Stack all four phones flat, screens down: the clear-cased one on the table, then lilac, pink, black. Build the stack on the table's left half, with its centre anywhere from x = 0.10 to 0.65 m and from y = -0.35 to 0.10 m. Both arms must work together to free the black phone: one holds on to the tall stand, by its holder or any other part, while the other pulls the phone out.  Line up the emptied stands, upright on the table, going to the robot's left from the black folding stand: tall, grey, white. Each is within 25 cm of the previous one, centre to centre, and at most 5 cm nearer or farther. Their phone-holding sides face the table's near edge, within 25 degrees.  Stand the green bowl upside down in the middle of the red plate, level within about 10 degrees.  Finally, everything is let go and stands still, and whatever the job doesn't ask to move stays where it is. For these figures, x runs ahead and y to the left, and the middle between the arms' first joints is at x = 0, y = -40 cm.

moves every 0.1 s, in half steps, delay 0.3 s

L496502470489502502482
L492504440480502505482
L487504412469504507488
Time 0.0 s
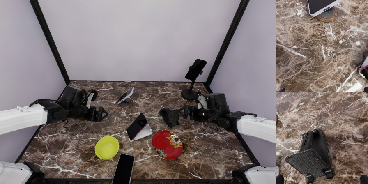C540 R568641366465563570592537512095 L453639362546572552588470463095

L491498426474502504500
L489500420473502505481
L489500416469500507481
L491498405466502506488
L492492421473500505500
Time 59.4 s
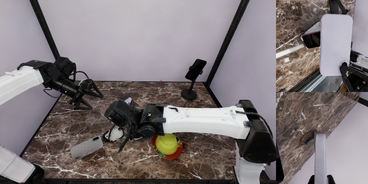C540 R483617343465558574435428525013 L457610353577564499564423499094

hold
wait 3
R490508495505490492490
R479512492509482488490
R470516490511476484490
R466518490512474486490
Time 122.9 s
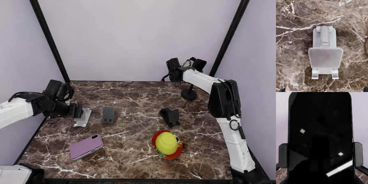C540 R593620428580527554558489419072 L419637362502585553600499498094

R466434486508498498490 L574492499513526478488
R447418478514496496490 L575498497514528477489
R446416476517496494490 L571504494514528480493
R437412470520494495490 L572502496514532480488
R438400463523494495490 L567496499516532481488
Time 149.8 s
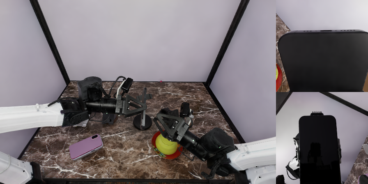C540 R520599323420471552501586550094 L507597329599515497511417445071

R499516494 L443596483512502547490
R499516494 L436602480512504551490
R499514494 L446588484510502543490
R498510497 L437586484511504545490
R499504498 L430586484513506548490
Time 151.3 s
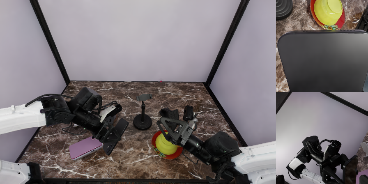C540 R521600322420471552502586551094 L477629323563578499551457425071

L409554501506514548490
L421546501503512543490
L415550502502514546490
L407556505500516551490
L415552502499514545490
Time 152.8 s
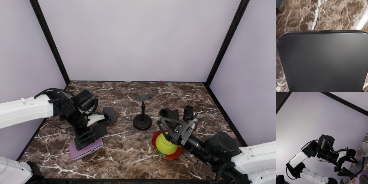C540 R521600322420471552502586551094 L446645333514599507550499413071

L457548479486504520490
L460548477487502517490
L464548475487502517490
L465548472487502517490
L465546472487502517490
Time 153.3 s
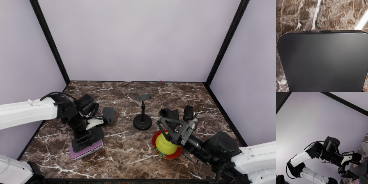C540 R521600322420471552502586551094 L443651333509599506548501412071

L465538472487502517490
L465534472484500517490
L466530471484500517490
L465528470484500517490
L464526471484500517490
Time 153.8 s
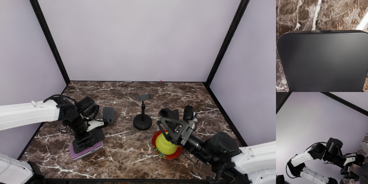C540 R521600322420471552502586551094 L443654333509599506548502412071

L464526471486500515490
L466524471486502515490
L471518475489502513490
L483508484494502509490
L490502492
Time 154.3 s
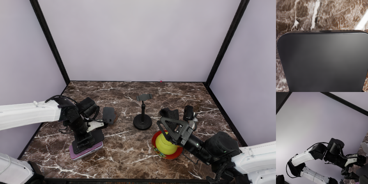C540 R521600322420471552502586551094 L441656332505600503548500412071

L495500496
hold
hold
hold
hold
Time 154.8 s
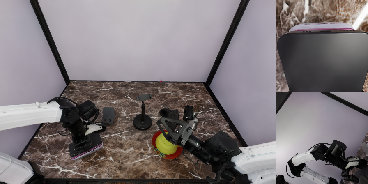C540 R521600322420471552502586551094 L439658330501600500547500412071

L503498501500500500525
L503498501500498500525
L501498502500498500523
hold
hold
hold
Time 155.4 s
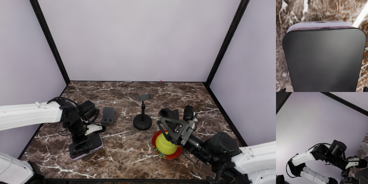C540 R521600322420471552502586551094 L439658330501600500547499412094

L504498502
L504498502
L504498502
L503460505506496494500
L504422507510494489500
L503400510517488478500
L502394511524482469500
L494410506524478467500
L499422503524478462500
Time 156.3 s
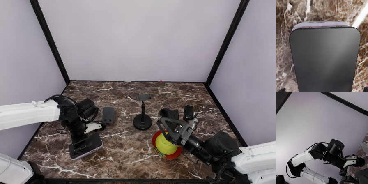C540 R521600322420471552502586551094 L439650331505600505549502413094

L507426508526478458500
L512426512527480456500
L515428514529480455500
L518428517530482454500
L519428519531482451500
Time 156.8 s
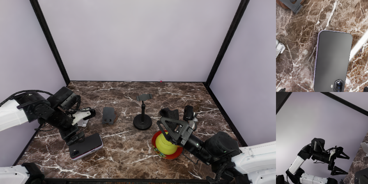C540 R521600322420471552502586551094 L437633332523594525561506421094

L518426522533484450500
L518424522533486450500
L522420524536488451500
L522442522527492463500
L523464519517498474500
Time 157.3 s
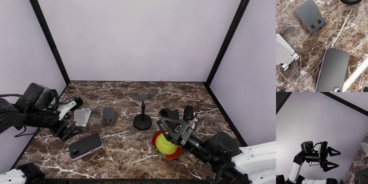C540 R521600322420471552502586551094 L436618334542577549573504432094

L521482515510500482500
L518492515504502488500
L517494513505502490500
L517492513505502490500
L516494511505502492500
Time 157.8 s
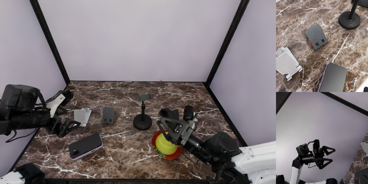C540 R521600322420471552502586551094 L436612335547568556575502434094

L512494509504502495500
L509494506
L504496502
hold
hold
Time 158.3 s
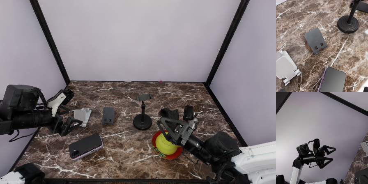C540 R521600322420471552502586551094 L438611336550564558575501434094

hold
hold
hold
hold
hold
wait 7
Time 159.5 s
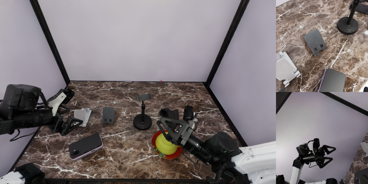C540 R521600322420471552502586551094 L438611336550564558575500434094

done
